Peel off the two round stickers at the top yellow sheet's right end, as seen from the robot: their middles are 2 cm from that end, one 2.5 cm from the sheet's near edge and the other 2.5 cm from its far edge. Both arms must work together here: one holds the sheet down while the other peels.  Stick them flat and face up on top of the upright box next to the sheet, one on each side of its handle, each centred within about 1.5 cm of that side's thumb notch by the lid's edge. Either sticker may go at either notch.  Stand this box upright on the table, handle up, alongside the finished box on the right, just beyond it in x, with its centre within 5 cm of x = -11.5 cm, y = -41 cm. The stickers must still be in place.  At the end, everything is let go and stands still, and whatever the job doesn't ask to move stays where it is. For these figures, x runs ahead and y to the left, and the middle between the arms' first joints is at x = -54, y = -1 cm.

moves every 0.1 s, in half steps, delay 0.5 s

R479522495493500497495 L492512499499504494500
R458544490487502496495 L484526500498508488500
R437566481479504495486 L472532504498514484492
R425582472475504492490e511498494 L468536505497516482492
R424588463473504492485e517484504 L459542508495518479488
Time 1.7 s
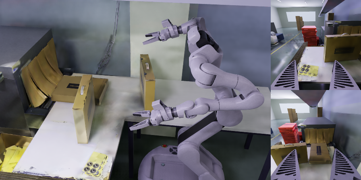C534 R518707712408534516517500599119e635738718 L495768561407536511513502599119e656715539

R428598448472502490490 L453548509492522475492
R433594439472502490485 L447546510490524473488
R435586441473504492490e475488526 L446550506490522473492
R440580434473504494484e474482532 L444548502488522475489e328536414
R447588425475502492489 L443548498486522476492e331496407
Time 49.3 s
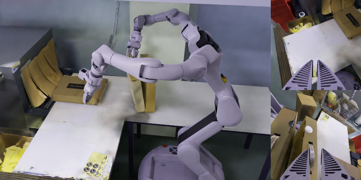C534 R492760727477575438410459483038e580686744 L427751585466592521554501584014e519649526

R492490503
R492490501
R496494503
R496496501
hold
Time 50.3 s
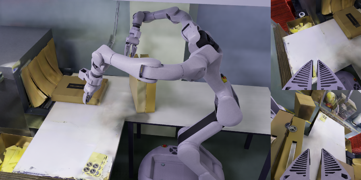C534 R489754727476575439411458484038e579683744 L427751585466592521554501584014e519649526

hold
hold
hold
hold
hold
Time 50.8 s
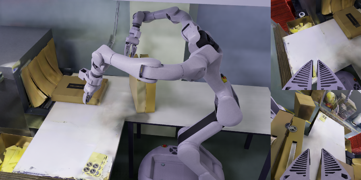C534 R489754727475575439411458484038e579683744 L427751585466592521554501584014e519649526

hold
hold
hold
hold
hold
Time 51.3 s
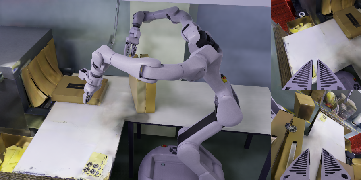C534 R489754727475575439411458484038e579683744 L427751585466592521554501584014e519649526

done
